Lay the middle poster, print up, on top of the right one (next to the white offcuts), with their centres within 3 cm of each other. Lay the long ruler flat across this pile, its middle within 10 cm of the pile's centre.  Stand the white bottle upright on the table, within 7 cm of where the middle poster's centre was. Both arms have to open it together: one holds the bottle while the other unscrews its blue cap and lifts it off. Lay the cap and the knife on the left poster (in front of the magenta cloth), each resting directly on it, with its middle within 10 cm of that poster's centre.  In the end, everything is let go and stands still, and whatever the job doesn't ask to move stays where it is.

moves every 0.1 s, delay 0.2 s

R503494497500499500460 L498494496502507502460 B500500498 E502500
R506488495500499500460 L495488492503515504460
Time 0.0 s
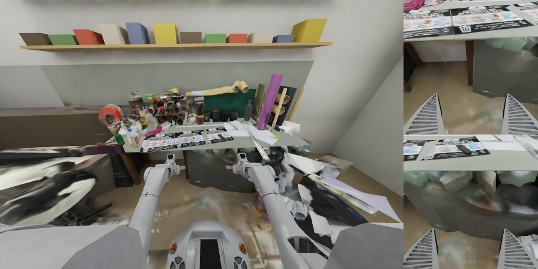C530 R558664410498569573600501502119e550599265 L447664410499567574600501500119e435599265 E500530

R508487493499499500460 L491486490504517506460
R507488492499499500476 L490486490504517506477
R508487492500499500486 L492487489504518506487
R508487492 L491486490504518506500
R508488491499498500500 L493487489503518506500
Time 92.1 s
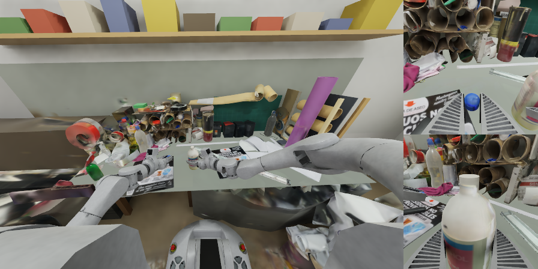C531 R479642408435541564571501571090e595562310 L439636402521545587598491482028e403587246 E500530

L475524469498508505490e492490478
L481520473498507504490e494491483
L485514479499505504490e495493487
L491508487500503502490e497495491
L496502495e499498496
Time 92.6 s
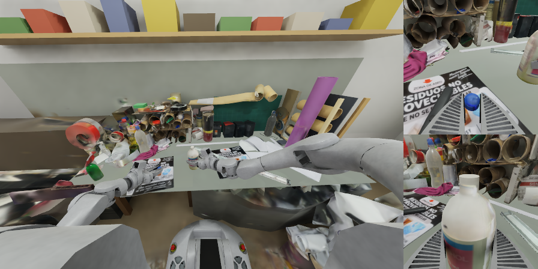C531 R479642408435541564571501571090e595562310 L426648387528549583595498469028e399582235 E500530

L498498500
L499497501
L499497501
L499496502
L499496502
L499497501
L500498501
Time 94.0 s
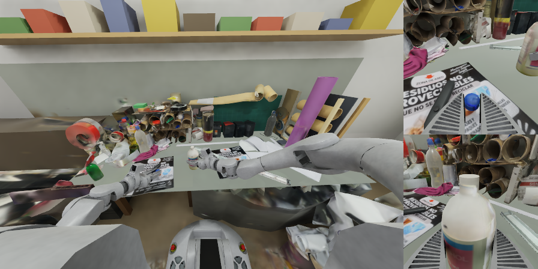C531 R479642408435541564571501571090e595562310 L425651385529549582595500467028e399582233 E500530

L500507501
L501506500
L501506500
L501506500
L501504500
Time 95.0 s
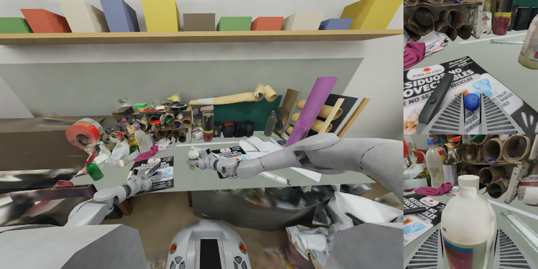C531 R479642408435542564571501571108e595562310 L425657385529549582595499467038e400583234 E500530

hold
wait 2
R510487490 L498487496
R520473479 L497475492
R526464478 L497471488
R527463479 L497473486
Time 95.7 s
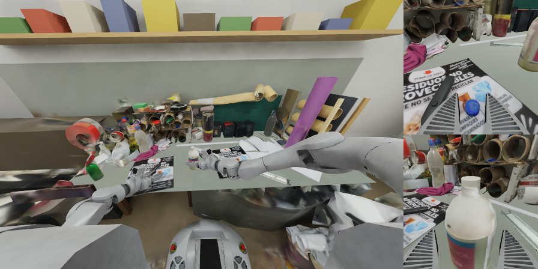C531 R481640404435542564571502571118e599560309 L424653385529549583595500467050e400582233 E500530

R527463479 L497474487
R527463479 L498474487
R517476490 L499486491
R507489500 L500498495
R501498501 L500502497
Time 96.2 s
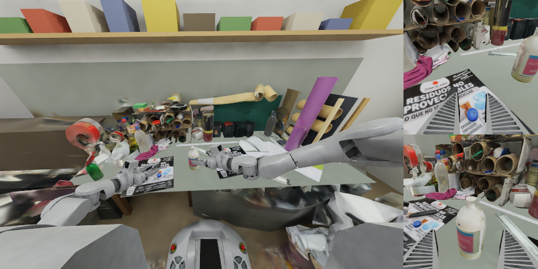C531 R493624392435542564571502571118e615548302 L423638380529549583594500467050e397577226 E500530

hold
hold
hold
hold
hold
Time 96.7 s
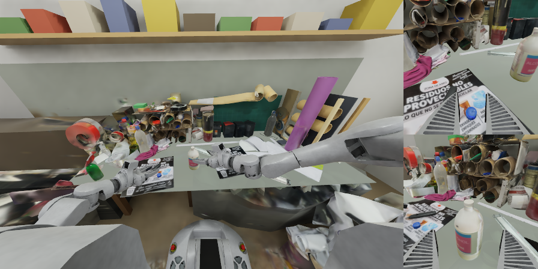C531 R494623393435541564571502570118e618545300 L423638379529549582594500467050e397577225 E500530

hold
R506478493500500500493
R513457486500500500493
R517444488500500500486
R519442489500501500486
R511463494501500501486
R504485500501500501486
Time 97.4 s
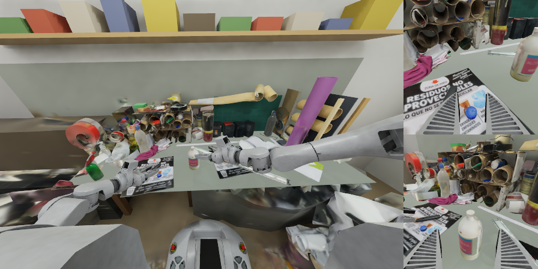C531 R499608387435543563571502571102e623538294 L423638379529549582595499467050e397577225 E500530

R501499500500500500486
R499500499500500500486
R499500499500500500486
R500500499500500500486
R500500499500500500486
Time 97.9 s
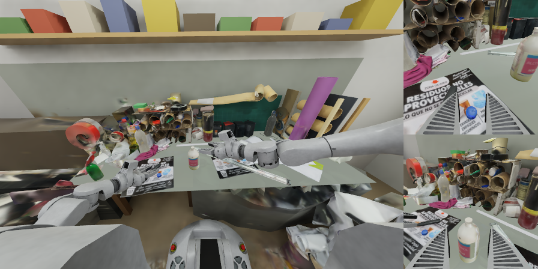C531 R501601386435542564571501571072e626535290 L423638379529549582595499467050e397577225 E500530

R500500500500500500486
R500500500500500500486
R500500500500500500486
R500500500500500500486
R500500500500500500486
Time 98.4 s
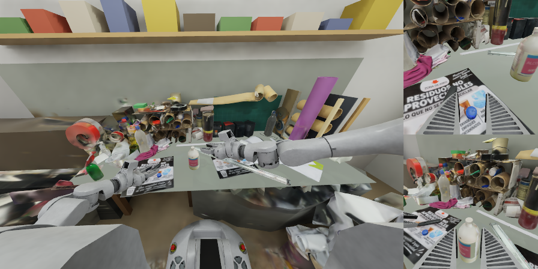C531 R501601386435542564571501571042e626535290 L423638379529549582595499467050e397577225 E500530

R500500500500500500486
R500500500500500500486
R500500500500500500488
R500500500500500500491
R500500500500500500493
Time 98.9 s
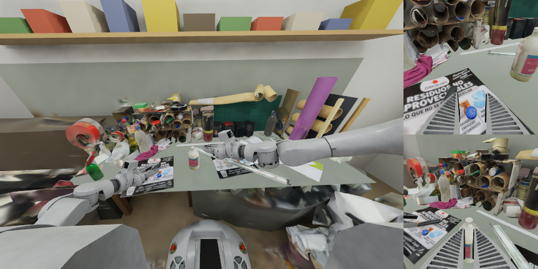C531 R501601386435542564571501571012e626535290 L423638379529549582595499467050e397577225 E500530

R500500500500500500495
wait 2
Re500501500
R499500502e499502500
R499499504500501501500e499505501
R499500506500502502500e498507501
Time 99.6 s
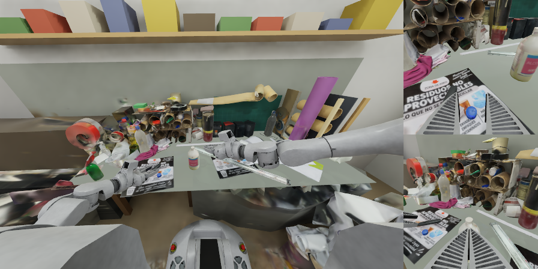C531 R501601386435542564571501571000e626535290 L423638379529549582595499467050e397577225 E500530

R499501508499503502500e498510501
R499500509499503503500e497512501
R500503509499504503500e497514499
R502503512499505504500e497517499
R503505512498505504500e497518498
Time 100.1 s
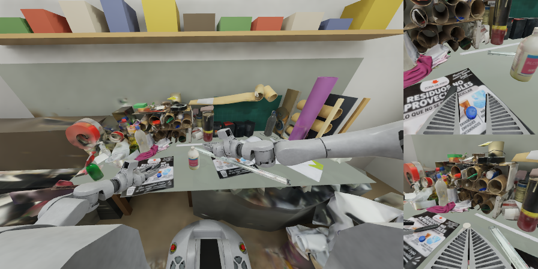C531 R500599390436539567573503568000e625539291 L423638379529549582595499467050e397577225 E500530

R505505513498506504500e496520497
R508506515498507504500e496522495
R512510515497508504500e496523494
R516512516497508505500e496523492
R520513516497509505500e496524490
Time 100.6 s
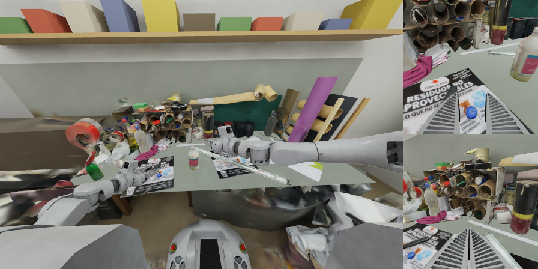C531 R502597399441534573579509560000e623549290 L423638379529549582595499467050e397577225 E500530

R525513517496511505500e496524488
R531516516495512505500e496524486
R536520515495512504500e497524483
R543524514495513504500e497524480
R549527512495514504500e498522478
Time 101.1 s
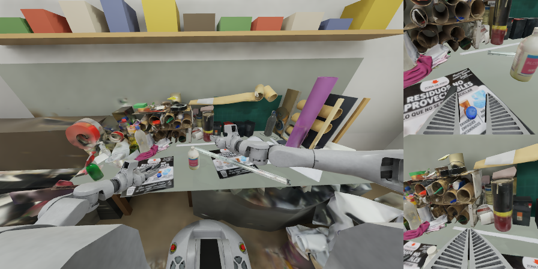C531 R514597411452531582588518545000e621560285 L423638379529549582595499467050e397577225 E500530

R556529509494514503500e499521476
R562529507494515503500e499519474
R568536501493516502500e500517473
R573537497493516502500e500514471
R577536493493516501500e501512470
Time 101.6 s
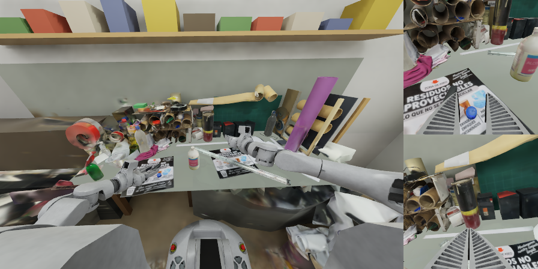C531 R543603420472533590595526520000e621570274 L423638379529549582595499467050e397577225 E500530

R581538487493517500500e501510469
R584537482493517500500e502507469
R586535477493517500500e503504469
R587533472493517499500e503502469
R587531467492516498500e503499469
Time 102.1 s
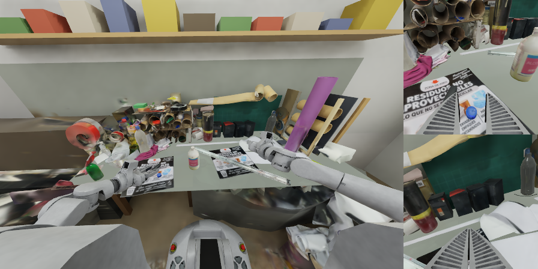C531 R585614418500539592595528489000e621574261 L423638379529549582595499467050e397577225 E500530

R586527463492515498500e504497470
R584525459493515497500e504495470
R580522456493515496500e504493472
R578516456494514496500e505491473
R573511456494513497500e505490475
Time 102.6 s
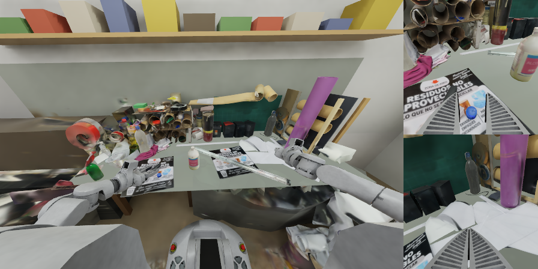C531 R630621403527546584589521460000e623573247 L423638379529549582595499467050e397577225 E500530

R569507455494512496500e505489477
R563504456495511496500e504488478
R558503458495510496500e504488480
R553499461496509496500e504488483
R546497464496508497500e504488485
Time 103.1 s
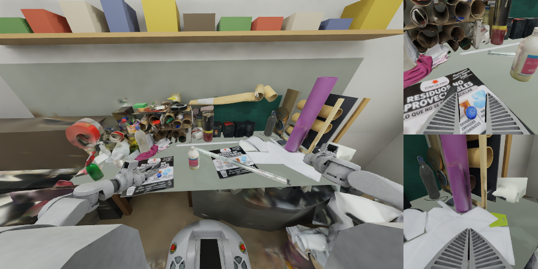C531 R667620384548548573579511440000e626568236 L423638379529549582595499467050e397577225 E500530

R540497467496508497500e503489488
R534496472497507497500e503491490
R528495477498505498500e502492492
R522495482498504498500e502493493
R516499486498503499500e501495495
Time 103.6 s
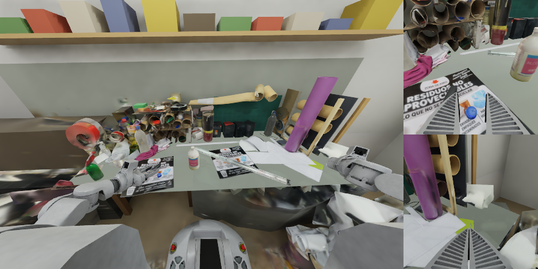C531 R688616369560548564571504430000e627562230 L423638379529549582595499467050e397577225 E500530

R509499492e501497497
R504500496e500498498
R501501498
hold
hold
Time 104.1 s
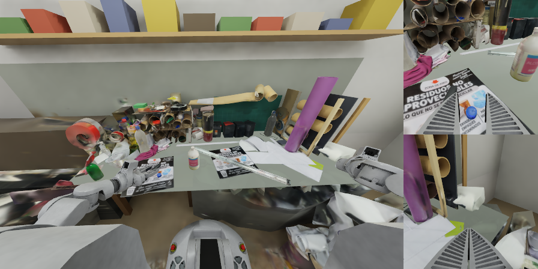C531 R694614365563548561569501427000e628560228 L423638379529549582595499467050e397577225 E500530

hold
B502501506
B502500512
B502499516
B502498519
B501497520
B501496520
B501495520
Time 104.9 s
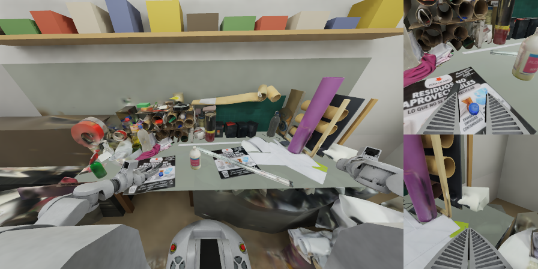C531 R694614366563548561569502428000e628560229 L422638379528549582595499468050e397577225 E500530

B501494519
B501493519
B501493519
B501493520
B501494520
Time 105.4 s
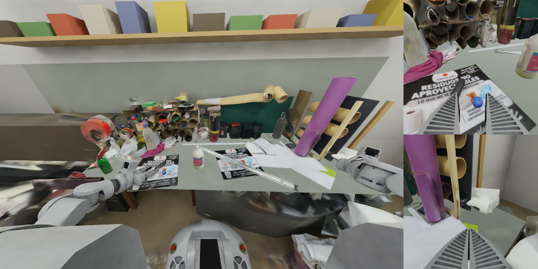C530 R695613365563548561569502428000e630558228 L424636378528549582595499468050e398575224 E500530

B501494520
B501494520
B501494519
B501494519
B501493519
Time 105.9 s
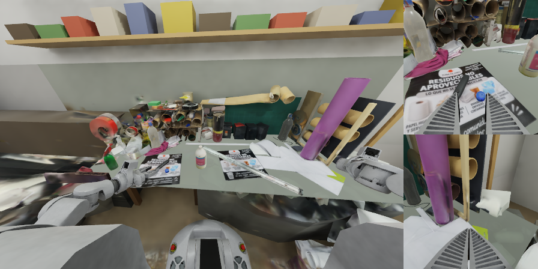C532 R693618363563548561569502427000e626564226 L421642378529549582594499467050e395580224 E500530

B501493520
B501493520
B501493520
B501494520
B501494520
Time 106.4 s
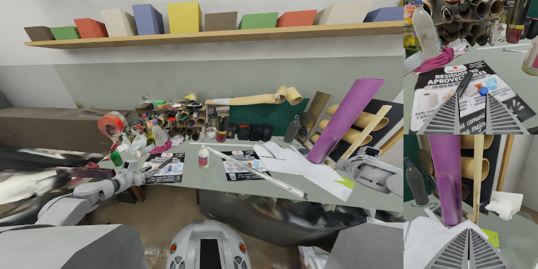C531 R693617360564548560568502426000e625563225 L422640378530549582594499466050e393579225 E500530

B501494520
B501493519
B501493519
B501493519
B501493520
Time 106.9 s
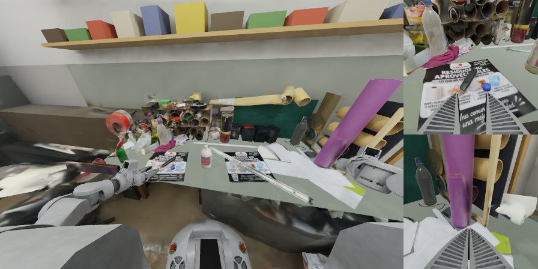C531 R694616364563548561569502427000e628562227 L422640378529549582595499467050e396578224 E500530

B501493520
B501494520
B501494520
B501494520
B501493520
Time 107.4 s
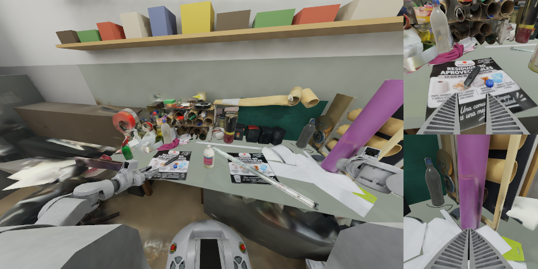C531 R694616365563548561569502427000e628562228 L422640379529549582595499467050e396578225 E500530

B501493520
B501493519
B501493519
B501493520
B501493520
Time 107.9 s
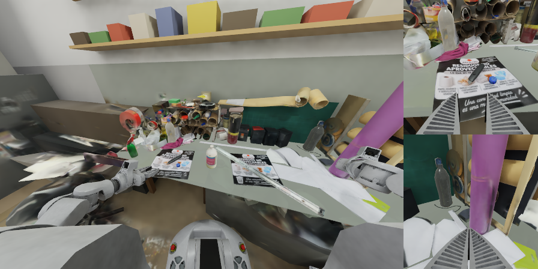C531 R694618363563548561569502427000e627563227 L422641378529549582594499467050e396580224 E500530

B500493520
B500493520
B500493520
B501493519
B501493519
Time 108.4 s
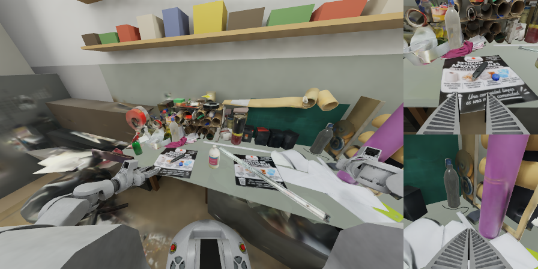C531 R692618362563548561569502427000e626564225 L421642376529549582594499467050e395580223 E500530

B501493519
B501494520
B500494520
B500493520
B500493520
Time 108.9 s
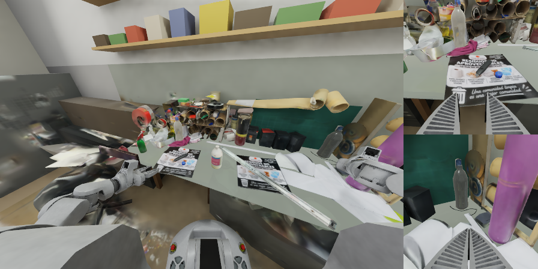C531 R695614365563548561569502428000e630560228 L424638377528549582595499468050e399577223 E500530

B500493520
B501493520
B501493519
B501493519
B500493519
